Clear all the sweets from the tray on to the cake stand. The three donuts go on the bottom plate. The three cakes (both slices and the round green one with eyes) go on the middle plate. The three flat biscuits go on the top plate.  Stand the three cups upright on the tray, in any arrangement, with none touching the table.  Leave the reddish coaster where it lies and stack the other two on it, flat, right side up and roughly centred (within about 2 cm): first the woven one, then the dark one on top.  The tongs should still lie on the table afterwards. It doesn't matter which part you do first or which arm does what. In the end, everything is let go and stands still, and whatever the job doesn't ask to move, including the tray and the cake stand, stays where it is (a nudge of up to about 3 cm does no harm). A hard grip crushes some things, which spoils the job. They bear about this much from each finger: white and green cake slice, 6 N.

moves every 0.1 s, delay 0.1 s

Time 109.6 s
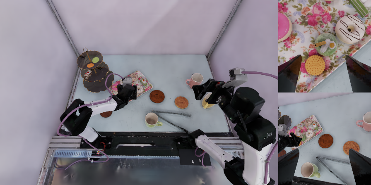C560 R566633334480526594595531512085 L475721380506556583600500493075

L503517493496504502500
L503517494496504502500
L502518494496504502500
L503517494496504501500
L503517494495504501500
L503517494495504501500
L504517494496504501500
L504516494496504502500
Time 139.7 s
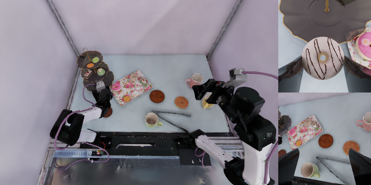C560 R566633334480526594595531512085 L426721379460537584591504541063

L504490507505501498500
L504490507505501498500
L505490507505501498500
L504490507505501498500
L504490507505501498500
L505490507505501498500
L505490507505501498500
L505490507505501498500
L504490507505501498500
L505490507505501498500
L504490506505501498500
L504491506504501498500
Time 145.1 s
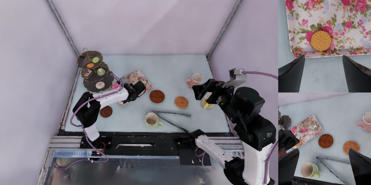C560 R566633334480526594595531512085 L473723370467576555584498554064

L495509493495494500500
L496502496498496500500
L496500496498497501500
L496500497
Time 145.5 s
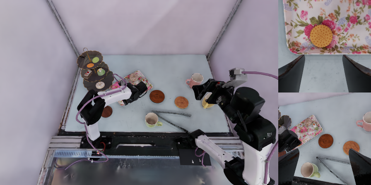C560 R566633334480526594595531512085 L474726369466579551582499557064

L496499497
L496499497
L496498497
L496498497
L496498497
L496498497
L496498497
L496498497
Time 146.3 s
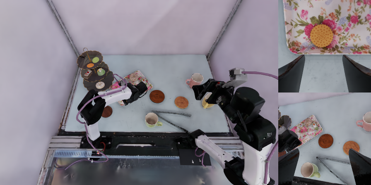C560 R566633334480526594595531512085 L474727369465579550582500557064

L496498498
L498498499
L500497501
L501497502
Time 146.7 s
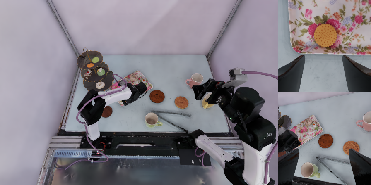C560 R566633334480526594595531512085 L473727368463580548581502558064

L501497502
L501498502
L501498501
L501498502
L501498502
L501498502
L501498502
L501498502
L501498502
hold
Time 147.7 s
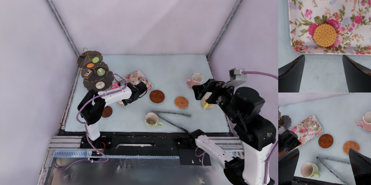C560 R566633334480526594595531512085 L473726368463580548581501559064

hold
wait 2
L497507505
L495514510
L495514509
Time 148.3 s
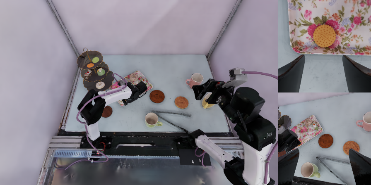C560 R566633334480526594595531512085 L473726369463580548580501559064

L495517509
L495517507
L494519506
L494519504
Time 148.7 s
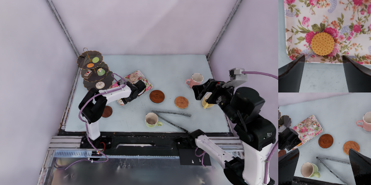C560 R566633334480526594595531512085 L471729372463579548579501561064

L495517503499503501500
L497515502499503500500
L496515501
L496515501
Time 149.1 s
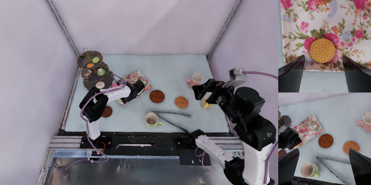C560 R566633334480526594595531512085 L470732374463579548580501561064

L496514500
L497513499
L497511498
L498509497
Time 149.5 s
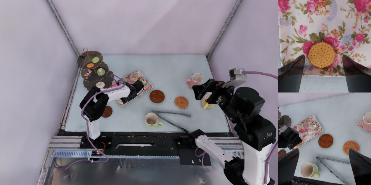C560 R566633334480526594595531512085 L470734375463579548580500560064

L498508496
L498508496
L498508495
L498508495
L497508495
L497508495
L497508495
L498508495
L498508495
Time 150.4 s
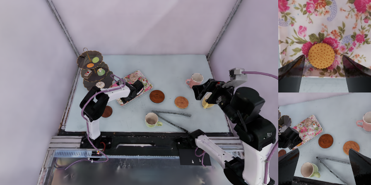C560 R566633334480526594595531512085 L469735376463579548580500560064

L498506496
L499504497
L499504497
L499504497
L499504497
L499504497
L499504497
L499504497
L499504498
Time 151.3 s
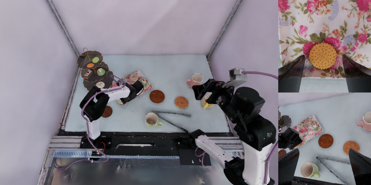C560 R566633334480526594595531512085 L469736375463580548580501560064

L500502499
hold
hold
hold
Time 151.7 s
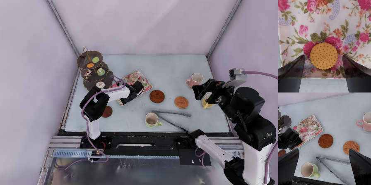C560 R566633334480526594595531512085 L469736375464580548581501559064

L500501499500500500495
L500501499500500500495
L499501499500500501494
L499501498500500501494
L499501498500500501494
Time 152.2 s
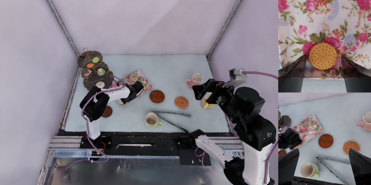C560 R566633334480526594595531512085 L469736375464580549581501559057

L499501498500500501494
L498501498499500501494
L498501498499500501494
L498501498499500501494
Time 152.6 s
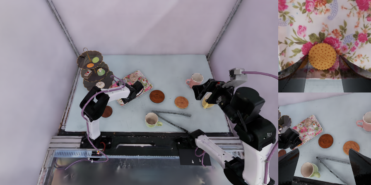C560 R566633334480526594595531512085 L469736375464580549581500559049

L498501497499500501494
L498501497499500501494
L498501497499500501495
L498501497499500501507
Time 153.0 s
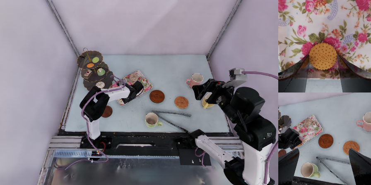C560 R566633334480526594595531512085 L469736375464580549581500559047

L502493501501500499500
L507486505504500497500
L510478506505500496500
L513470506506500495500
L512456506506499495500
L514441507506500495500
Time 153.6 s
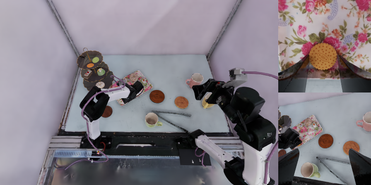C560 R566633334480526594595531512085 L469736375464580549581501559047

L509424510506501495500
L503415512506501495500
L489414512504503497500
L479416511502506498500
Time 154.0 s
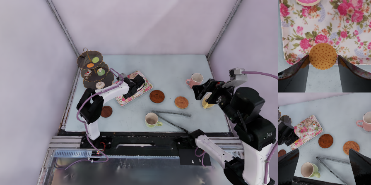C560 R566633334480526594595531512085 L473719378468579552582496557047

L466420510501507500500
L461422509501509500500
L460424507502511500500
L459425506503513500500
